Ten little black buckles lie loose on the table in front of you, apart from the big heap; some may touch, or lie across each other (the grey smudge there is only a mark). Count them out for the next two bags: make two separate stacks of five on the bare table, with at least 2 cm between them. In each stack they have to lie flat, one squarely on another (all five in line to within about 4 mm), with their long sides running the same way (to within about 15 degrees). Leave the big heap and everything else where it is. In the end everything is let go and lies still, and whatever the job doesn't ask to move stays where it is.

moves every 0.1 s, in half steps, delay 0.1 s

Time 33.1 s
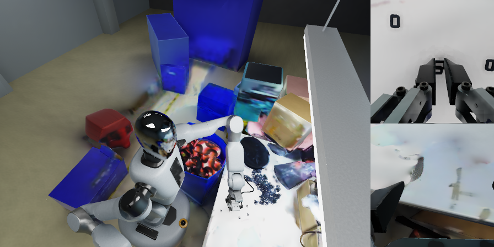C547 R500799265582557489486501401099e364752324 L573838358501597475401499490013e565702439

L515476483499450498500
L516488481500434500500
L517494476498424501500
L520500473498418501500
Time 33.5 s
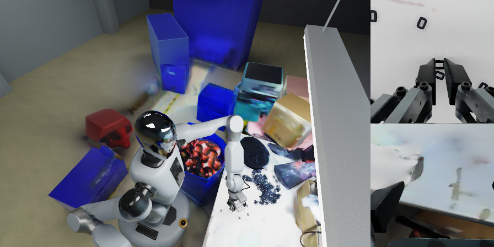C547 R500799265582557489486501401099e364752324 L576834355513597478414500449013e566702438

L521502472498414501500
L525502471499416498500
L527506475499418498500
L522508474499430498500e501580480
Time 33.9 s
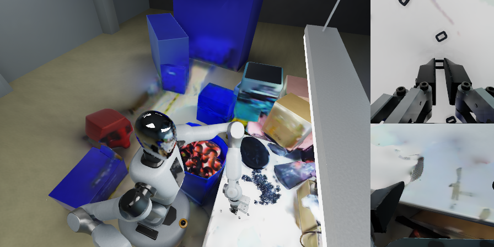C547 R500799265582557489486501401099e364752324 L580835351523597490462499408013e567711432

L521508481500440500500e496588491
L511508485496456501500
L512502487497474499500
L505498491500488500500e497524499
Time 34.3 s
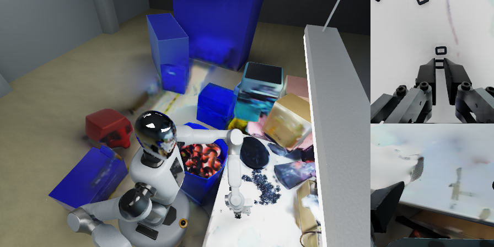C547 R500799265582557489486501401099e364752324 L583836348526597499499499400013e567723428

L502498495e497520503
hold
L504498499
L503498497
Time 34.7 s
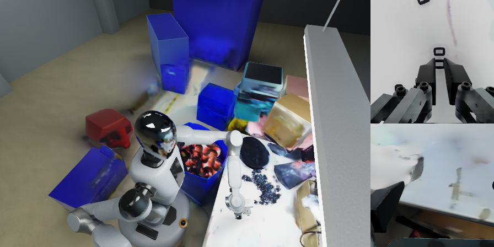C547 R500799265582557489486501401099e364752324 L584837347525597500502500400013e567726428

L503498497
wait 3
L510504498
L519512499
L515516500
L509516501e493532509
L503510501e492534512
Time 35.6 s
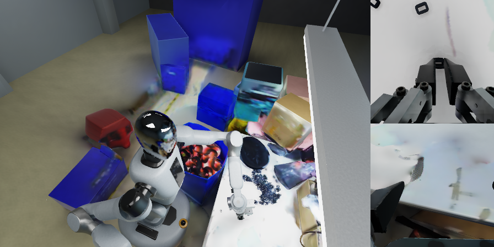C547 R500799265582557489486501401099e364752324 L587838346526597500502499400013e566727428

L498508505
hold
hold
hold
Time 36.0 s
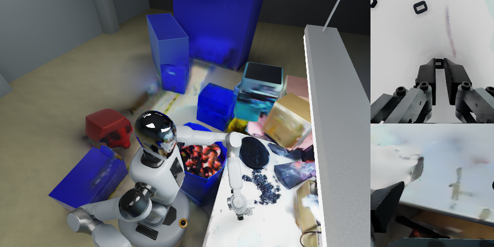C547 R500799265582557489486501401099e364752324 L587839347525597500502499400013e566731429

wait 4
L500500500500500500514
L500500500500500500512
L500500500500500500509
hold
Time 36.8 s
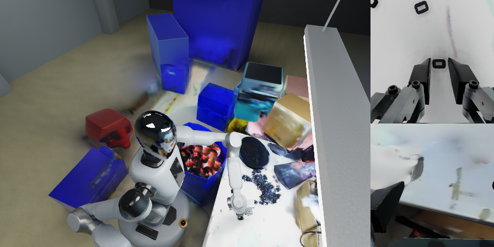C547 R500799265582557489486501401099e364752324 L587839347525597500502499400023e565731429

hold
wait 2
L500492500
L500484500
L491470506499500498495
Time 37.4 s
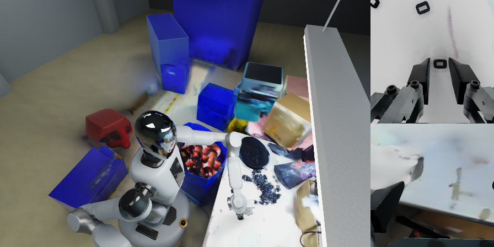C547 R500799265582557489486501401099e364752324 L587839347525597500502500400024e565731429

L481460512497500499495
L462476523498498501500e495502536
L451492534e492512540
L438512539501498502500
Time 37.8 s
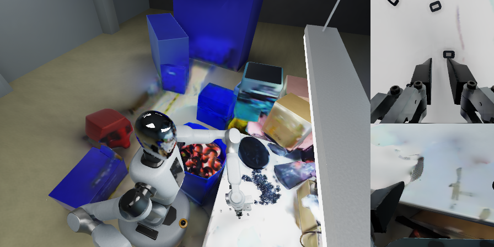C547 R500799265582557489486501401099e364752324 L583833352526596500504499400020e565729435

L439516541
L450516530
L464514523501500502500
L482506509
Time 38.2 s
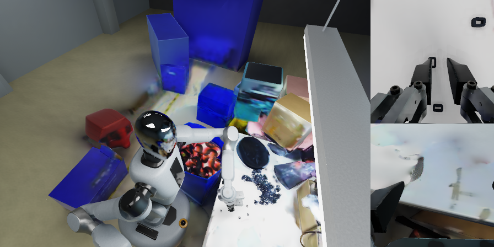C547 R500799265582557489486501401099e364752324 L573836359526597501505499400020e563731441

L493504505
hold
hold
L501508502
L504516505
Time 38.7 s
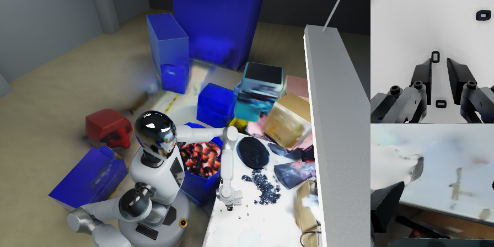C547 R500799265582557489486501401099e364752324 L572837360526597501506499400020e563732442

L503520507
L502518506
L501512502
L500508500
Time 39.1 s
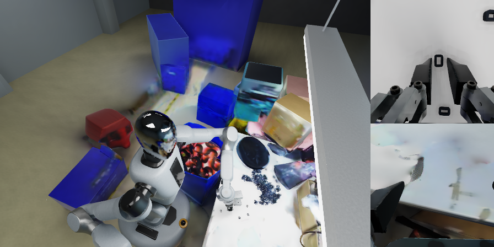C547 R500799265582557489486501401099e364752324 L573840361526597501506499400020e563733442

L499506498e504488494
L497504499e504486494
L497504499500502500487
L497504499500502500488
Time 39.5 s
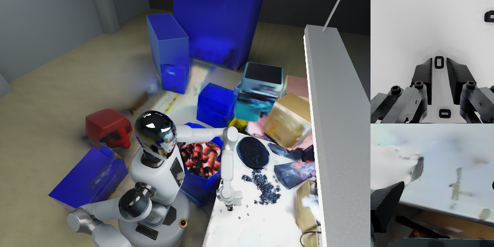C547 R500799265582557489486501401099e364752324 L573840360526597501506499400017e563732441

L498504501500500500492
L498502501
hold
hold
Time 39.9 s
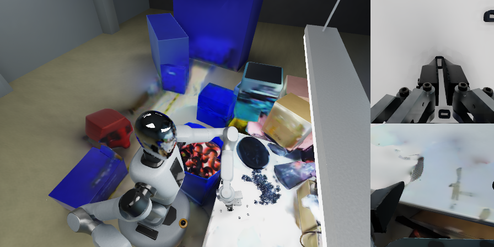C547 R500799265582557489486501401099e364752324 L573841360526597500505499400009e563731442

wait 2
L498494501
L498486501
L508470514500506500500
L520460524500512500500
L540466547497520499500
L548478563497528499500
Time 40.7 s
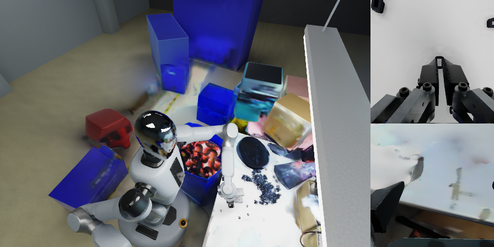C547 R500799265582557489486501401099e364752324 L576835365525597499498499400009e562727447

L554492578500528500500
L554496571500530500500
L543498556500522500500
L531498540500514500500e477500539
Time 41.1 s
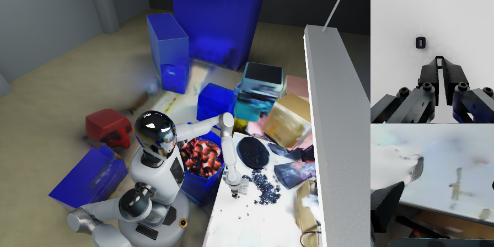C547 R500799265582557489486501401099e364752324 L586834379524597493477499403009e557721462

L515498516499506498500e486508520
L506500504
L500498496
L500496496
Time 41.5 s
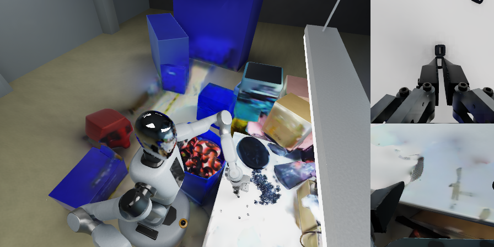C547 R500799265582557489486501401099e364752324 L588834384524597493473499404009e554721466

L500496496
L502496495
L501498497
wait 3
L509506496500498500500
L517512495500496500500
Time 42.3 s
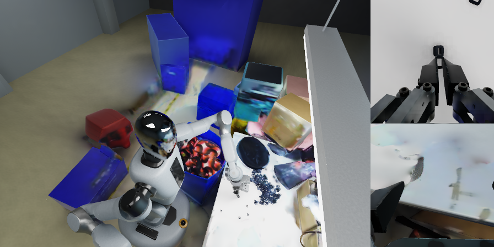C547 R500799265582557489486501401099e364752324 L589834383525597492473499404009e554721466

L516516498
L509514501500496500500
L504510499
L500506500
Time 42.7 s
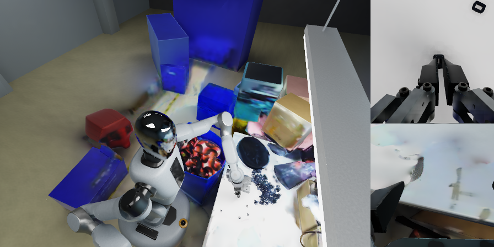C547 R500799265582557489486501401099e364752324 L591836382525597493475499403009e555722464

hold
hold
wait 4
L500502500500500500515
L500502500500500500515
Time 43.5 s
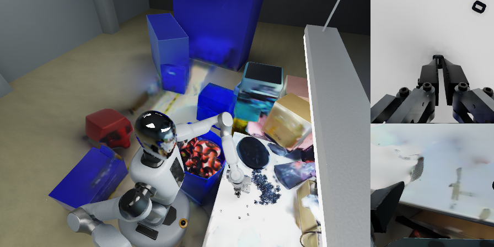C547 R500799265582557489486501401099e364752324 L591837382525597493476499403009e556722464

L500500500500500500511
hold
hold
hold
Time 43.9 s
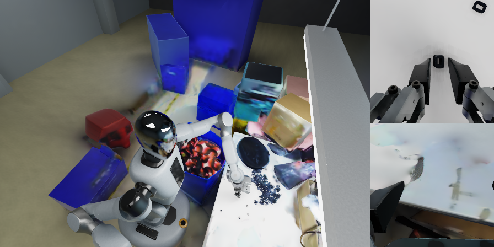C547 R500799265582557489486501401099e364752324 L591837382525597493476499403023e556722464

hold
L500492500
L500484500
L508476493500506500500
L516474481500514500500
L530482462498526501500
L541494452500536500500
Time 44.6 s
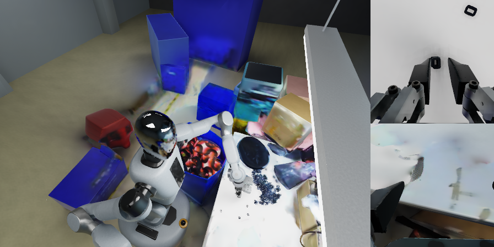C547 R500799265582557489486501401099e364752324 L592834380523597491468499405023e556721463

L548508451499538498500
L546518454499538498500
L536518471502526499500
L526516479502516499500
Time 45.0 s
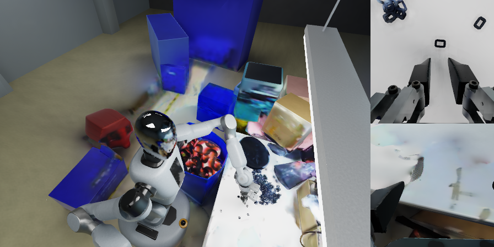C547 R500799265582557489486501401099e364752324 L601835369521596484443499418023e560720456

L512510491500508500500e512482476
L503504501e508480486
L505496502
L503498497
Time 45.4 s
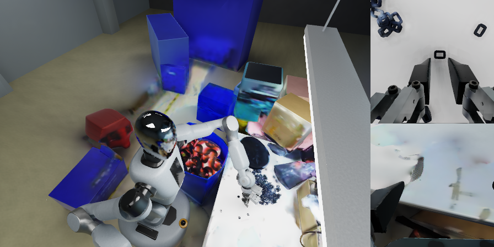C547 R500799265582557489486501401099e364752324 L603837368520597483439499421023e562719452

hold
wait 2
L501506497
L504514494500502500500
L502518495e511486474
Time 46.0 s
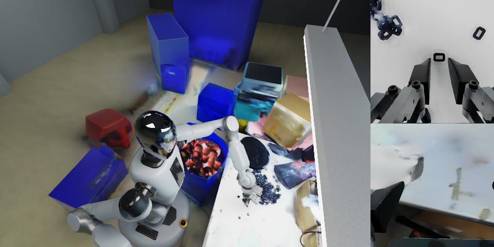C547 R500799265582557489486501401099e364752324 L603837367520596483438499421023e562718451

L502518499503502501500e511480472
L505508502
L505506502
L501504502
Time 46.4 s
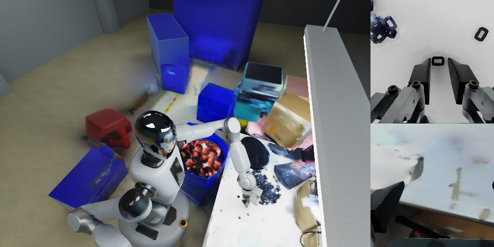C547 R500799265582557489486501401099e364752324 L604840366519597483437499422023e564716447

L500504500e506474483
L498504501500500500486e506474483
L500504504502502499486
L498504505500500500490
